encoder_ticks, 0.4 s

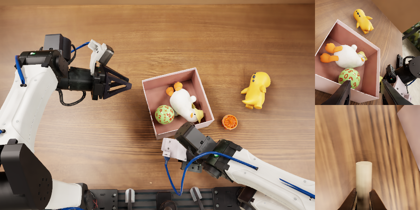R joints 49 74 29 -26 -7 -29, 139 -55 23, 11 32 -94, 98 -19 4, 14. L joints 3 96 74 -64 68 45, 312 109 217, 6 -93 -37, -73 -30 61, 33. Camera 64 29 785, 31 -1 -95, -2 -100 1
2610,2885,2375,1751,1966,1718,14,2080,3140,2885,1319,2817,2563,33

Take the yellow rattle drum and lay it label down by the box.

2617,2885,2367,1748,1979,1712,0,2076,3153,2900,1314,2824,2568,34
